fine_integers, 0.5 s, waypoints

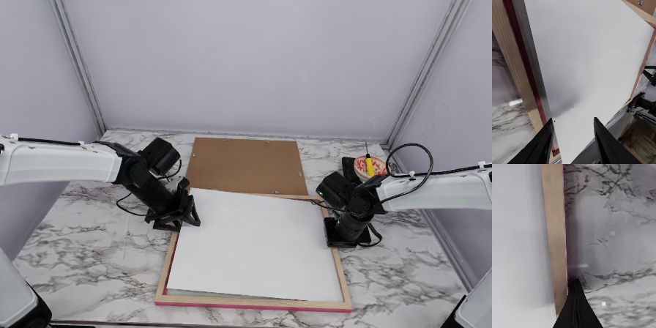R 254 -245 14, 21 -7 -98, -1 -100 7, 0. L 251 151 74, 1 -51 -86, -2 -86 51, 55. Camera -167 24 640, 76 -2 -65, 1 -100 4
25426,-24499,1412,30562,-43,3232,0,25109,15149,7389,26078,-274,235,5465

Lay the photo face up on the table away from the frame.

25032,-23540,1111,31195,43,3029,0,24276,16205,7847,21555,67,-142,3998
